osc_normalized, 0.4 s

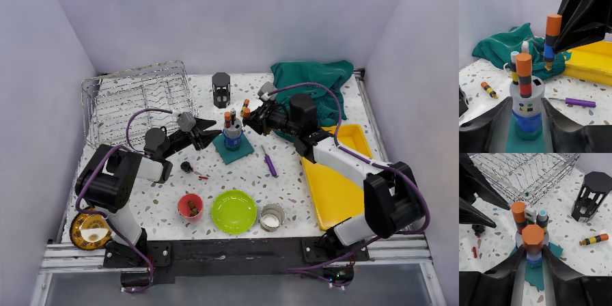R 365 -42 215, 55 81 -21, 83 -56 0, 18. L 355 57 181, 47 -87 13, -88 -47 -1, 31. Camera -178 23 961, 49 -1 -87, -3 -100 0

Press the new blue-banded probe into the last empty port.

[0.043, 0.053, -0.021, -0.003, -0.004, -0.023, 1.00, 0.000, 0.000, 0.000, 0.000, 0.000, 0.000, 0.26]
